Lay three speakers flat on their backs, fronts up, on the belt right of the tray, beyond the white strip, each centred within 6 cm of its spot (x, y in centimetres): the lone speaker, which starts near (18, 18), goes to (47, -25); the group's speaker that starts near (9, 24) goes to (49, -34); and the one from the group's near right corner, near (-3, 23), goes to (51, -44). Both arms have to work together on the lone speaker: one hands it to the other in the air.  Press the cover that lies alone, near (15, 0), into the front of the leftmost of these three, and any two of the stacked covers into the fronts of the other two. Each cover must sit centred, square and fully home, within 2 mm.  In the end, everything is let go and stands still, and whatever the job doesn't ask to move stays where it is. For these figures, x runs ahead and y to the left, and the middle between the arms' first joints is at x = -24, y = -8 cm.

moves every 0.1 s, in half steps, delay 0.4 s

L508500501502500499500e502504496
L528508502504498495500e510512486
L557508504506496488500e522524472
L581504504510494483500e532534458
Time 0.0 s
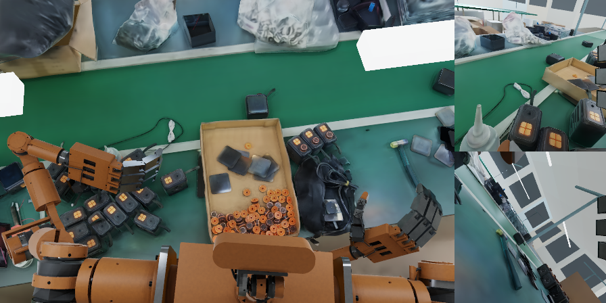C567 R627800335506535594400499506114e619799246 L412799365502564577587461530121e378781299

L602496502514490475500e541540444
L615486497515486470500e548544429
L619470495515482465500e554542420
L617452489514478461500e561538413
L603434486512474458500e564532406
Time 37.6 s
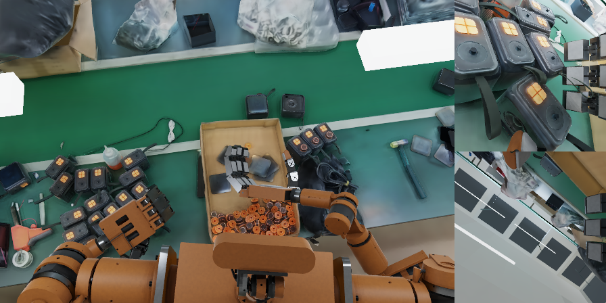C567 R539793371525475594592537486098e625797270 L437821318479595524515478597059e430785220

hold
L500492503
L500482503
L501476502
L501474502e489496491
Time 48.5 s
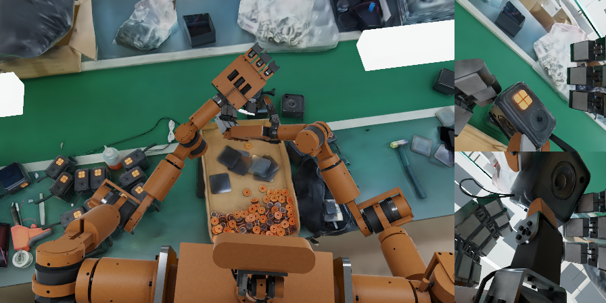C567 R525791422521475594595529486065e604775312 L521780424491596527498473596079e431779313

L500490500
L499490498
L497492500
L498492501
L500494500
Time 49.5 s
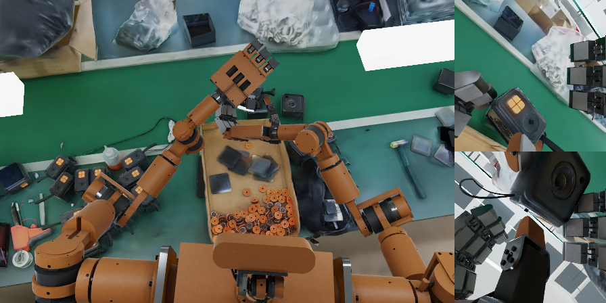C567 R525791422521475594595529486065e604775311 L520774424491596527498473596079e426777316

L500494500
L500496500
L499496498
L499494498
L500494500
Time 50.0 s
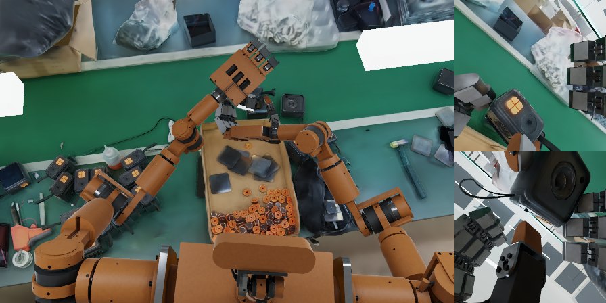C567 R525791422521475594595529486065e604775311 L520773424491596527498473596079e425776317

L500496500
L500496500
hold
hold
hold
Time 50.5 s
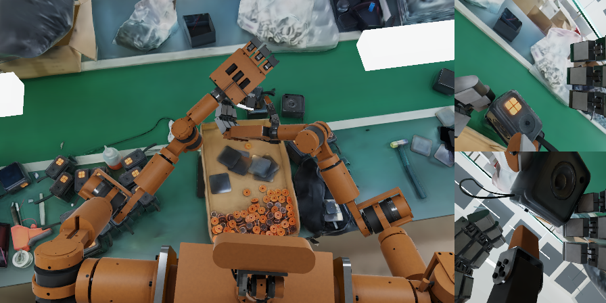C567 R525791422521475594595529486065e604775311 L520772423491596527498473596079e424775318

hold
L494498495499502496500e497508492
L475496478498506487500e489528471
L446492462499510478500e478548444
L414494448503512473500e469560421
L388492434507510475500e462562404
L374504422510508483500e459556397
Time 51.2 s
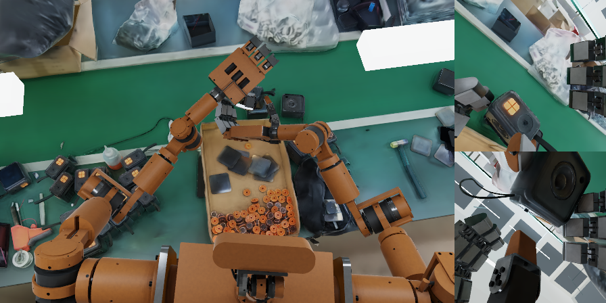C567 R525791422521475594595529486065e604775311 L519770422494596527499472596079e422777316

L380510423513506494500e462544404
L409514427510506500500e469530421
L441512454507504503500e478516452
L477506482e492506481
L497502495
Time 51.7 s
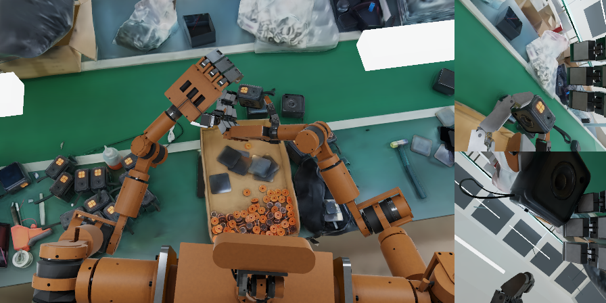C567 R525791422521475594595529486065e604775311 L493768407515593533502466594078e415790297

hold
hold
hold
L489508495e497502492
L465530481497498502500e488508469
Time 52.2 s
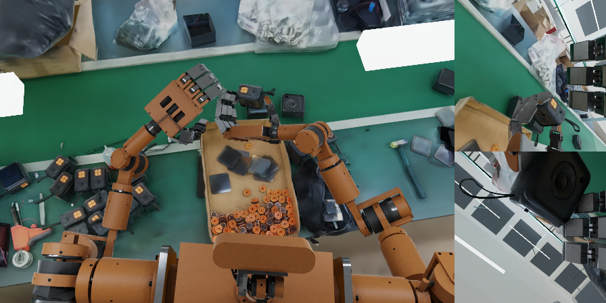C567 R525791422521475594595529486065e604775311 L482770398515592537505462593078e410794285

L431556458493498505500e480514441
L404580433491498509500e474514414
L387594408491498511500e466510392
L382598385490500517500e461502381
L385596364488504521500e457492376
L393588355487508526500e455480380
L409574356487512526500e457472391
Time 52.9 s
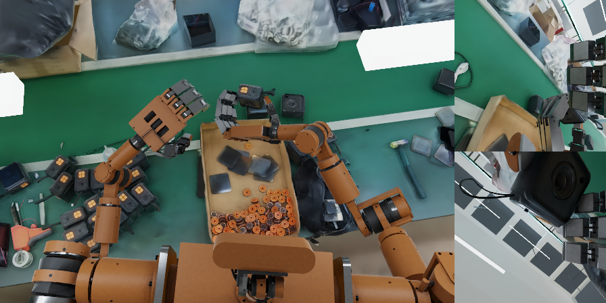C567 R525791422521475594595529486065e604775311 L466783387510594533504467594078e406796272

L426556371487512524500e466470409
L446540396489510520500e474472428
L470524436494506512500e485482457
L489508474e493492483
L499502496
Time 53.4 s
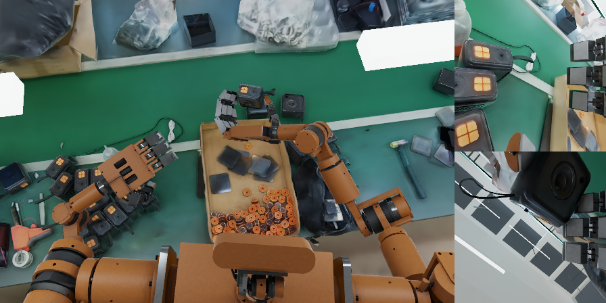C567 R525791422521475594595529486065e604775311 L438805352492597523516479596078e395793243

L500500500
hold
hold
R509500506496506505500e502500499
R538500527487520524500e504504495
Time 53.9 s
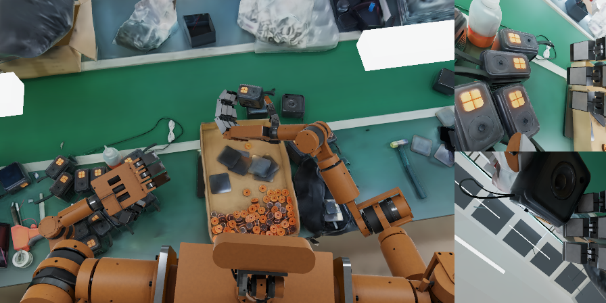C567 R525791422521475594595529486065e604776311 L433809341486597519521484596078e392790234

R578504552475540544500e508510490
R616516568464558564500e512512486
R654532573456570580500e518516480
R685550568452578592500e519516479
R706570553451584598500e523518477
R718590532452586602500e524518476
R716596512459584598500e527516476
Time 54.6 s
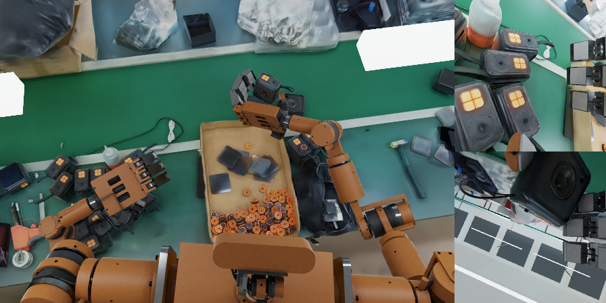C567 R544793433556511582566554448065e606778309 L433809341486597519521484596078e392790234

R695596493466576590500e526514477
R663584481474564574500e521512481
R622566478483550556500e517508486
R575542484491532533500e510506490
R524516493498512514500e505502497
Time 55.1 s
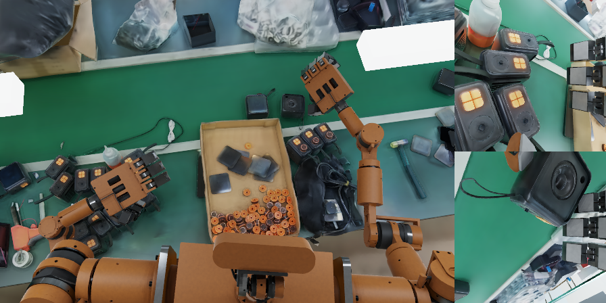C567 R598814442546588514460534415065e612782303 L433809341486597519521484596078e392790234

hold
hold
hold
hold
R500504500
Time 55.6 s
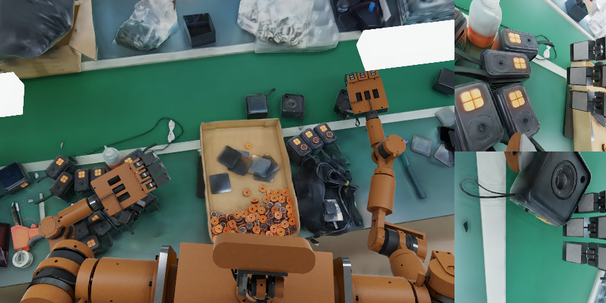C567 R622828438513599493427505432065e615784300 L433809341486597519521484596078e392790234

R500510500
R500516500
R498518501
R497514500
R500510500
R500508500498500501510
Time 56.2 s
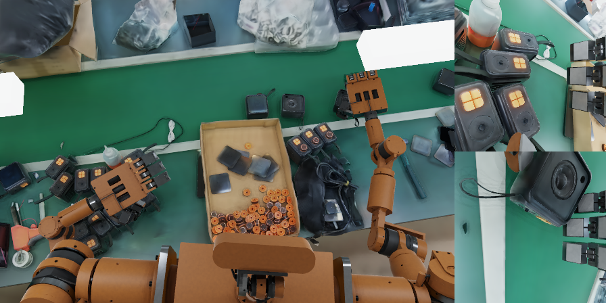C567 R622829438513599494427505431065e615784300 L433809341486597519521484596078e392790234

R498504501498500501510
R500502500500500500516
R500500500500500500516
hold
hold
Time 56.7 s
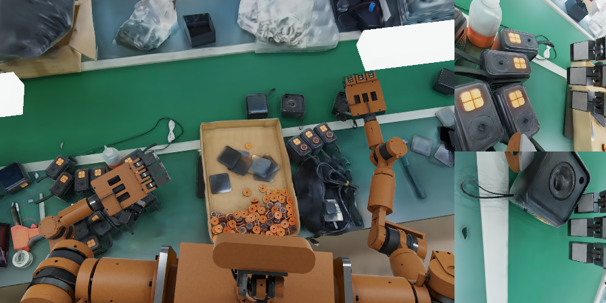C567 R621832438512599493427504431073e615783301 L433809341486597519521484596078e392790234

hold
hold
hold
R500494497500500500512
R500488497500500500512
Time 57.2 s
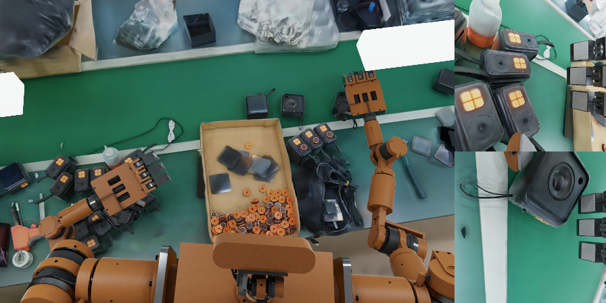C567 R621832438512599493427504431088e615783301 L433809341486597519521484596078e392790234

R500482497
R501474494
R503474493
R503476493
R503474493
R504478495
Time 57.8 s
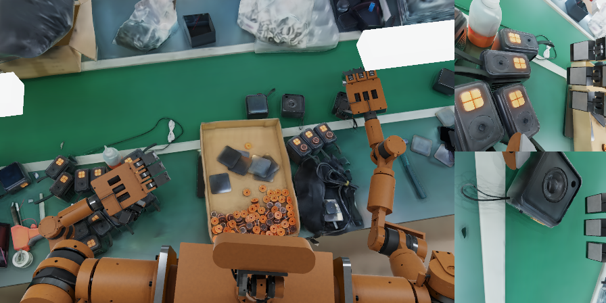C567 R620828438511599493428503431099e615784300 L433809341486597519521484596078e392790234

R500486497
R500492497
R502496499
hold
hold
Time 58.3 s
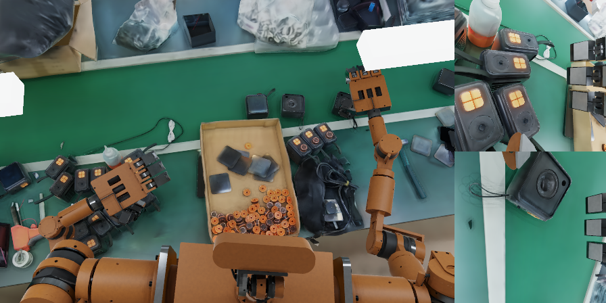C567 R621822437512599493427504432099e614785298 L433809341486597519521484596078e392790234

hold
R494496499502496496500e502502496
R485482496506488481500e505506489
R470464489510476461500e507512483
R449450480513464445500e510516476
R428440470516454432500e513518469
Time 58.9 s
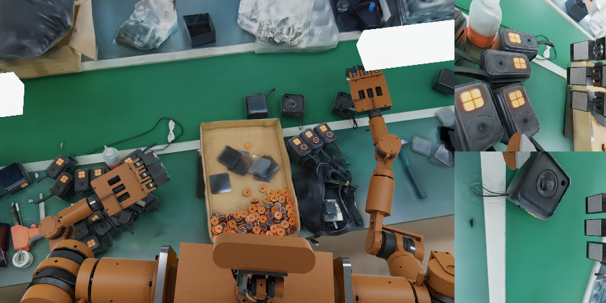C567 R622821436513599493428505431099e614785297 L433809341486597519521484596078e392790234

R405438455522446423500e515522462
R380436437527440417500e518524456
R357442417529436416500e518522453
R342454396530434418500e518520453
R337464375532432421500e522518451
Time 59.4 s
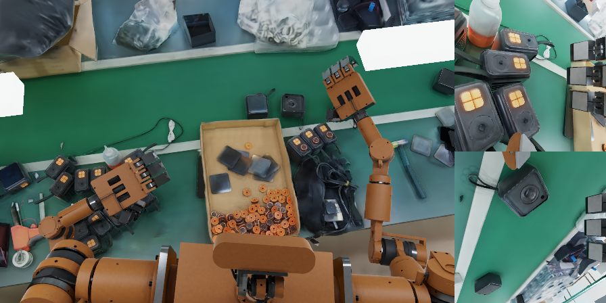C567 R608808432555582516463541417099e616789292 L433809341486597519521484596078e392790234

R342474362534434430500e521516453
R354484351532436438500e521514453
R373492354529442448500e518510460
R400500372526452460500e516508467
R432500399519464472500e512506475
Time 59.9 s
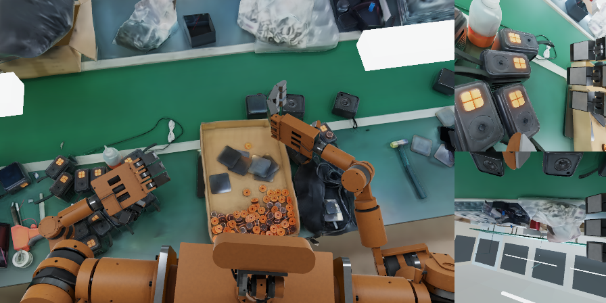C567 R567794405567515573553559439099e621794280 L433809341486597519521484596078e392790234

R462500439508480484500e506502488
R487502478503494493500e502500496
hold
hold
hold
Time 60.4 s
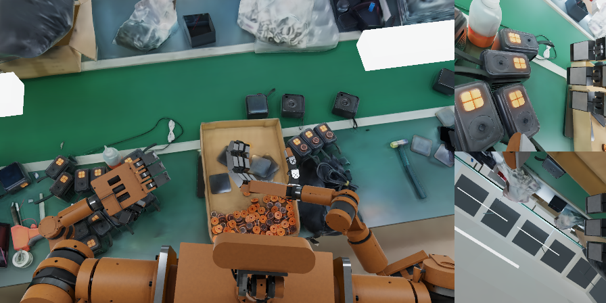C567 R540793373527477593591539484099e625796271 L433809341486597519521484596078e392790234

hold
L497506495500494503506
L493510490499488508506
L491516484498482511512
L490520482498480511513
L491516484499484508500
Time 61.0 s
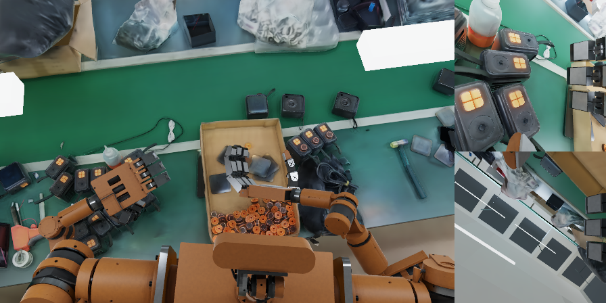C567 R539793371525475594592537485099e625797270 L433809341485597519520484597081e393790233

L495518489499490506500
L498524494500494503500e533500491
L499526498e527504500
L500524500
L500516500
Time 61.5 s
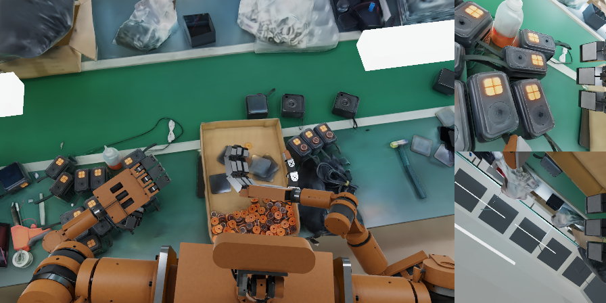C567 R539793371525475594592537485099e625797270 L431813337474595515508486599095e400787224

L500512500
L500516500
L500514500
L500508500500500500486
L498506501500500500486e512506506
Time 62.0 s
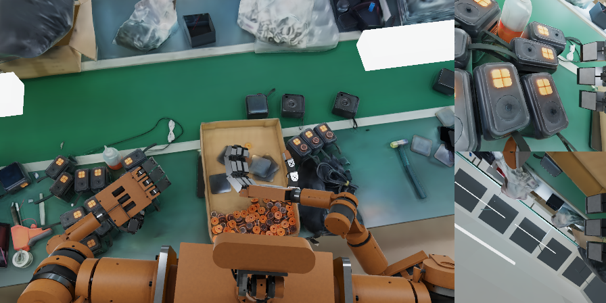C567 R539793371525475594592537485099e625797270 L430819336473595514506487599095e405787222

L496504501500500500486e511506509
L498500501500500500483
L499500506500500500488
L500500507500500500484
L499500508500500500494
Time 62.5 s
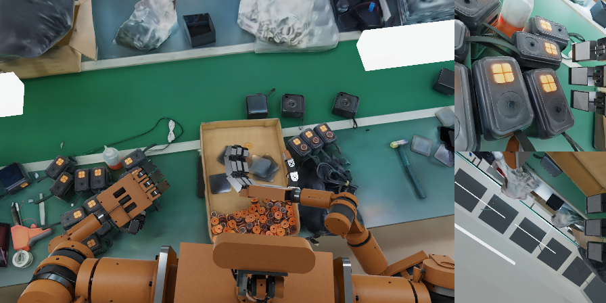C567 R539793371525475594592537485099e625797270 L430821336473595515506487599072e406788223

L499500508500500500492
L499498506
L500496503
L501488504
L502478506e507506510
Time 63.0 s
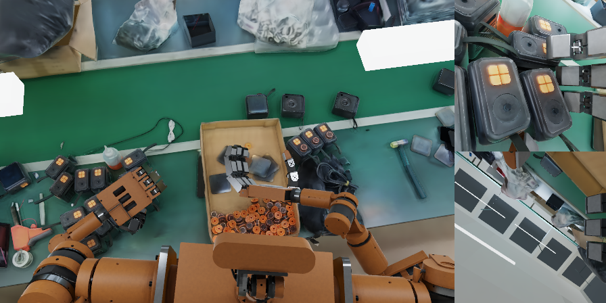C567 R539793371525475594592537485099e625797270 L430821338474596514506487599041e407788225

L500476507e508506511
L500478507
L501486504
L500494503
hold
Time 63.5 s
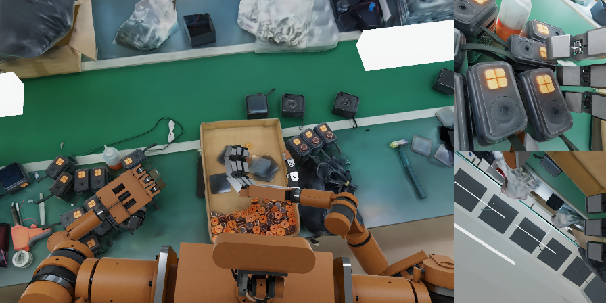C567 R539793371525475594592537485099e625797270 L430819338474596513506488599041e407789226

hold
hold
hold
L531476530506504491500e498512526
L597418586518514473500e493532583
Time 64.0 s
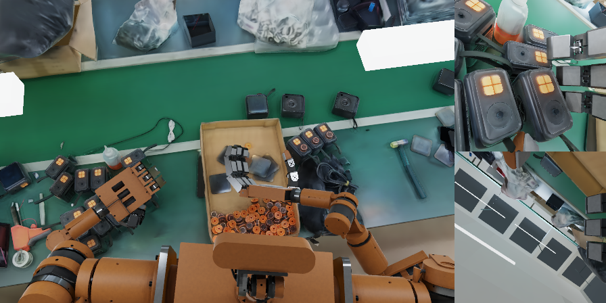C567 R539793371525475594592537485099e625797270 L430816339474596513506488599041e407790228

L643368613524524464500e488540626
L616382582519522472500e489528610
L550444536509510489500e495510552
L510490508
hold
hold
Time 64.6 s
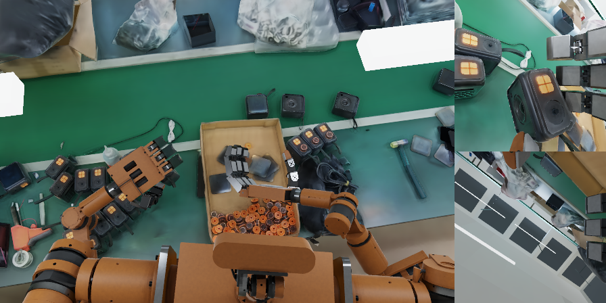C567 R539793371525475594592537485099e625797270 L450798355494596527514474596041e406795242

hold
L502498503499500498500e501500504
L513490518498498494500e503502515
L526482538498498487500e506504530
L542472553496498481500e511506546
L557464567494496477500e513506560
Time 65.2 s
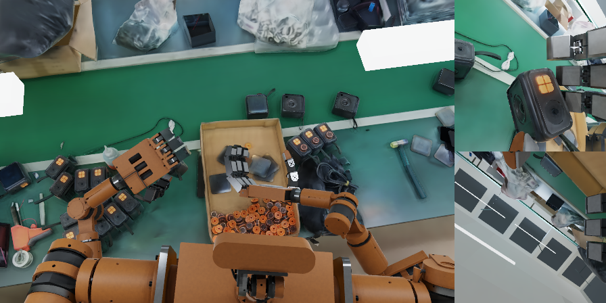C567 R539793371525475594592537485099e625797270 L454794358497596529515472595041e405796249

L571458577492496474500e515504570
L585452580490500475500e516500582
L596454581487502478500e516496592
L610456577485502482500e516490596
L623458570482504485500e517482601
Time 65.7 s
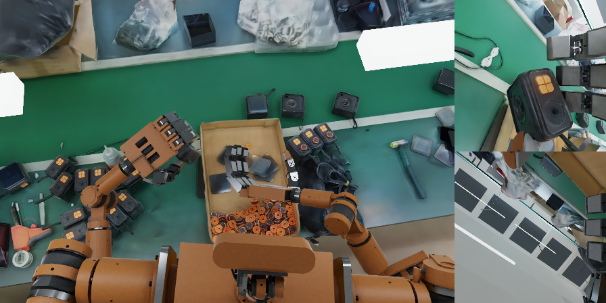C567 R539793371525475594592537485099e625797270 L464788371511596525509474596041e407797259

L629466561481504491500e515474605
L629476551483504500500e513466606
L624488545485504506500e513458606
L611498539488500514500e511450602
L594508537489496520500e507444597
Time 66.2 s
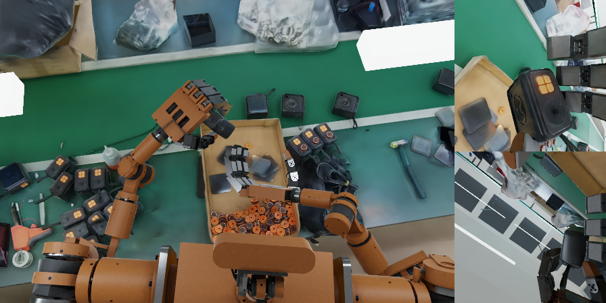C567 R539793371525475594592537485099e625797270 L493778391528595510507487599041e411794284

L571518538496494525500e506438591
L549522542500490527500e504436583
L528524544502488528500e505436573
L511522546504486527500e502438565
L490514559512484528500e499438557
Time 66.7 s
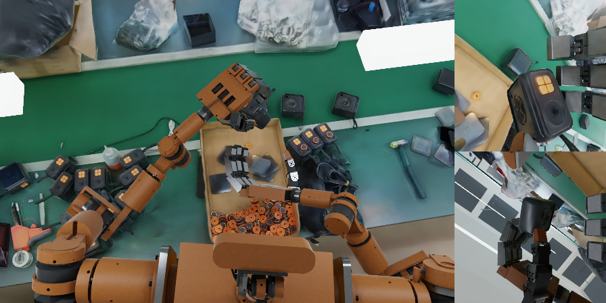C567 R539793371525475594592537485099e625797270 L522778402518598498507501600041e414783309

L480504555512484524500e501446546
L477500548511486519500e500456534
L483496534508490511500e500466524
L488494521505494507500e500480514
L494498509e502492506
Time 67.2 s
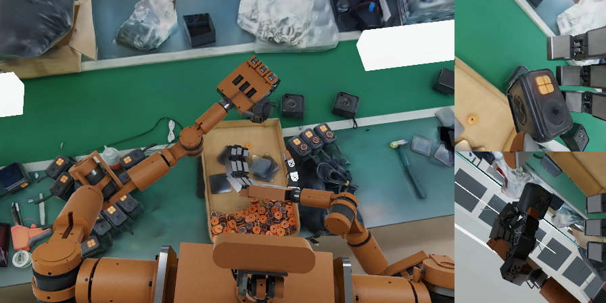C567 R539793371525475594592537485099e625797270 L526784414493600502494498600041e415767326

hold
hold
hold
hold
hold
